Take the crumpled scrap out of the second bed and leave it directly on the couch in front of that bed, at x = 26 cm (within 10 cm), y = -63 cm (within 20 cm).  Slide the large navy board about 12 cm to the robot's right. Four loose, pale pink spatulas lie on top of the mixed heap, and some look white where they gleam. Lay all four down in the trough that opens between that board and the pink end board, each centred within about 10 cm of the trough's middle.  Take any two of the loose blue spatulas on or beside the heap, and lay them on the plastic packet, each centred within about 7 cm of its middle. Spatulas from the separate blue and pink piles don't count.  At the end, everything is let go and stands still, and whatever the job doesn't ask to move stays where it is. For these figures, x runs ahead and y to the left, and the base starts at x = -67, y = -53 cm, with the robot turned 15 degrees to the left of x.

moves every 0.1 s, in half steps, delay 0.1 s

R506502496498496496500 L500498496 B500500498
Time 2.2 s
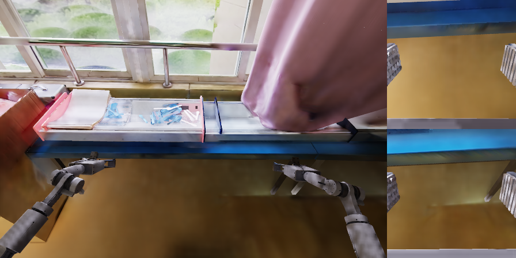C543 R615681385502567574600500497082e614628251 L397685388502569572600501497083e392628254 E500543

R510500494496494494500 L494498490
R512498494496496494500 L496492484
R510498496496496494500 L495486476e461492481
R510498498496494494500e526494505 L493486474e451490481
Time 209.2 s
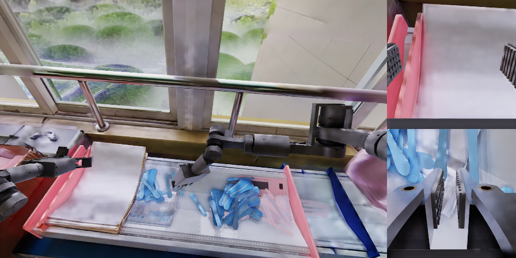C544 R486677348465592519589526537011e586583327 L395649363502569572600501496082e360621245 E500543

R476508503496506502500
R478510503498506502500
R478512503498506502500
R480512501496504502500
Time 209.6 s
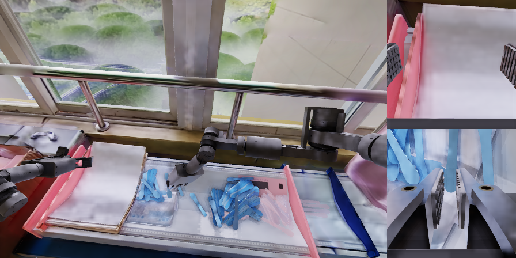C544 R481679349465592519590528532011e581585325 L395649363502569572600501496082e360621245 E500543

R482510501496504502500
R484508503
R486508503498504502500
R490506500
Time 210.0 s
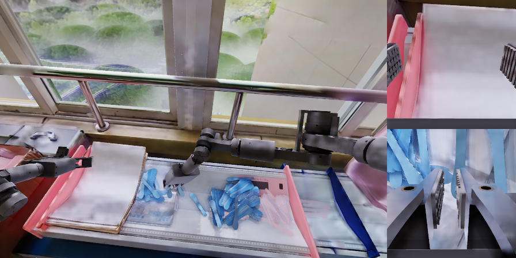C544 R478681350464591518591530529011e578586324 L395649363502569572600501496082e360621245 E500543

R492508500
R492510500
R494510500
R494510500
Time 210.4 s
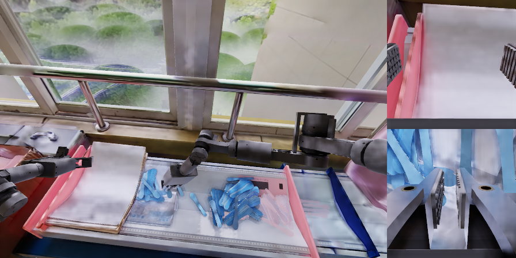C544 R476683350464591518591531528011e576587323 L395649363502569572600501496082e360621245 E500543

R494508500
R496508500
R496508500
R494508500500502500500
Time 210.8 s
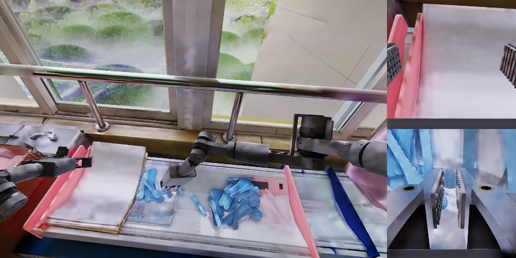C544 R476684350464591518591531528011e575588322 L395649363502569572600501496082e360621245 E500543

R494508500
R494508500
R496508500
R496508500
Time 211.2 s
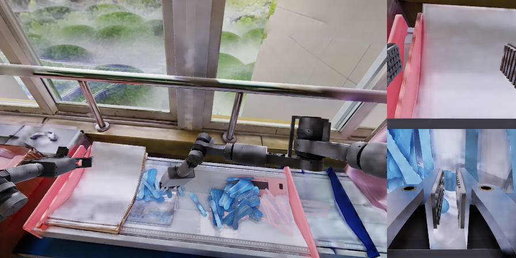C544 R474686350464591518591531527011e573588321 L395649363502569572600501496082e360621245 E500543

R496508500
R496506500
R498504500
hold
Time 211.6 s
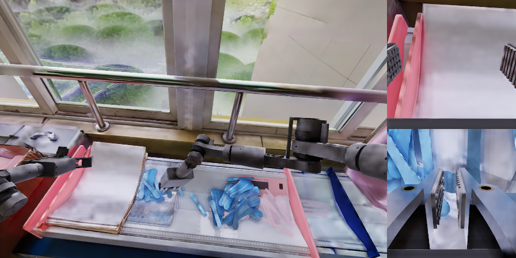C544 R474687350464591518591531527011e572589320 L395649363502569572600501496082e360621245 E500543

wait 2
R510496500502498496509
R522490497504498492509
R526490497504496492507
R524490499504496492500
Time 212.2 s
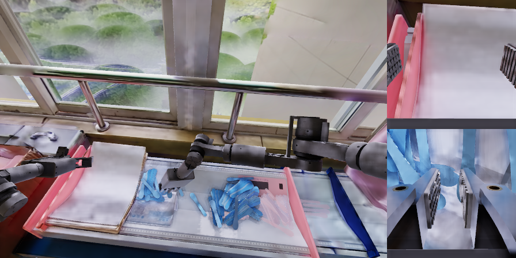C544 R476686349467592519592527529018e572588321 L395649363502569572600501496082e360621245 E500543

R518492499504498494500
R518496497506496494500
R524500497506496490500
R524502497506496490500
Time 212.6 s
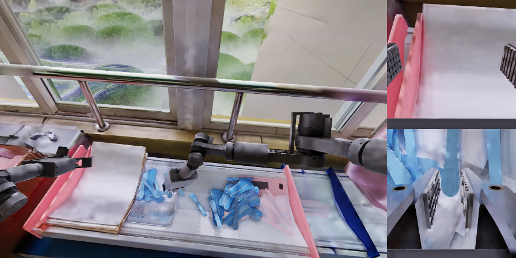C544 R482685348473594521593519532018e574586323 L395649363502569572600501496082e360621245 E500543

R520500497506496492500
R518500497504496494500
R516502499504496494500
R512502500502498494500
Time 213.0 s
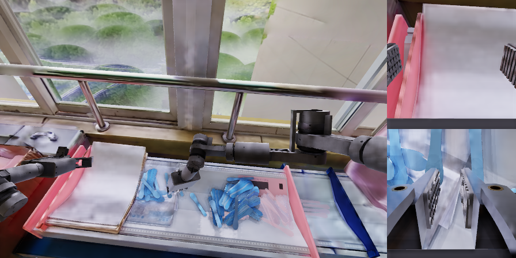C544 R486685348477594524592513536018e574585324 L395649363502569572600501496082e360621245 E500543

R510502498502498496500
R510504498504498496500
R512506500504498496500
R510504500502498496500
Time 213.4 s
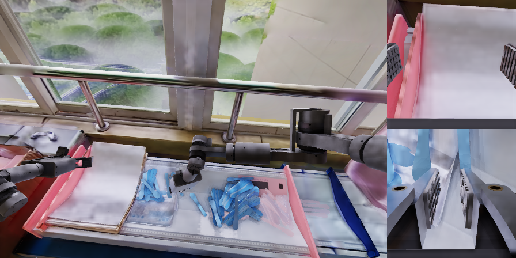C544 R489685348480595526592509537018e574584324 L395649363502569572600501496082e360621245 E500543

R510504500
R508504498502498496500
R508504498
R508504500502500496500
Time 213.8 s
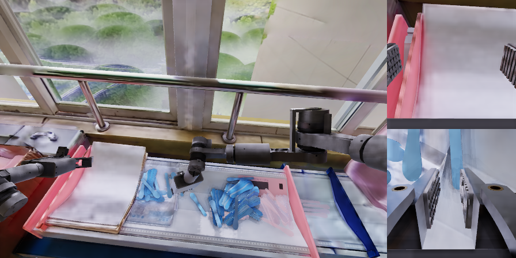C544 R491686348483595526592506538018e574584324 L395649363502569572600501496082e360621245 E500543

R508504500502498496500
R508504500
R510504500502500498500
R508504500504498496500
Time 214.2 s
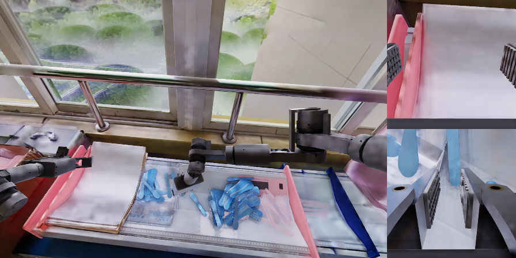C544 R492687347485595527592504539018e574584324 L395649363502569572600501496082e360621245 E500543

R506504498
R508504498502498496500
R506502500
Re502510496
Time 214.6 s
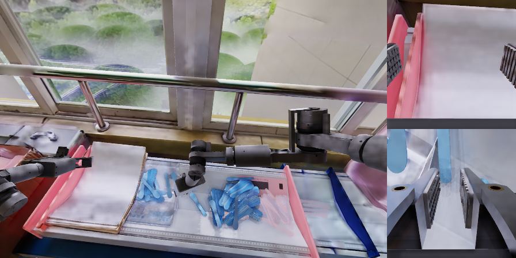C544 R494687347487595529591500541018e574584324 L395649363502569572600501496082e360621245 E500543

Re504510496
hold
hold
hold
